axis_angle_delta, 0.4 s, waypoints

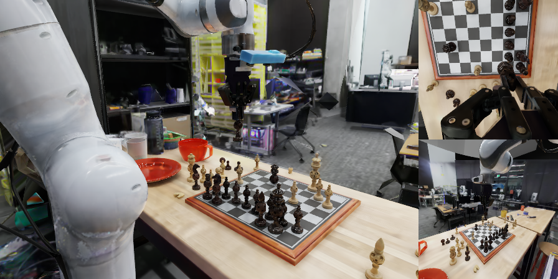R 451 110 272, 2 -2 -100, -100 4 -2, 14. Camera -104 -389 395, 64 72 -25, 75 -67 -1

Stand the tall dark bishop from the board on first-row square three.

position: -6.4 -2.2 -1.7; rotation: 0.38 0.41 0.83 2.1; gripper: 0.0
